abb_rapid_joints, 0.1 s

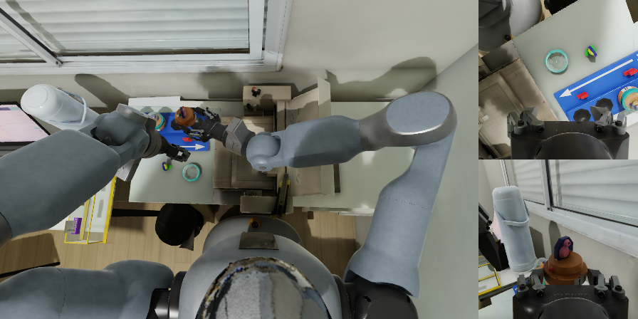R joints -144 -71 85 109 97 20 24, 462 220 206, 46 83 -31, 86 -51 -9, 64. L joints 71 68 -28 -128 43 -29 -8, 355 232 224, 19 -11 -98, 49 87 0, 80. Camera 145 9 1002, 22 5 -97, 1 -100 -5
T_ROB_R: MoveAbsJ [-143.5,-70.7,85.0,108.9,97.2,19.9,24.4], vmax, fine, tool0;
T_ROB_R: g_MoveTo 63.8;
T_ROB_L: MoveAbsJ [71.4,68.1,-28.5,-128.3,43.5,-29.1,-7.7], vmax, fine, tool0;
T_ROB_L: g_MoveTo 80.1;

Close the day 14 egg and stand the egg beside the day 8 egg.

T_ROB_R: g_MoveTo 23.1;
T_ROB_L: MoveAbsJ [73.7,71.7,-29.6,-132.0,30.6,-24.5,0.9], vmax, fine, tool0;
T_ROB_L: g_MoveTo 80.0;
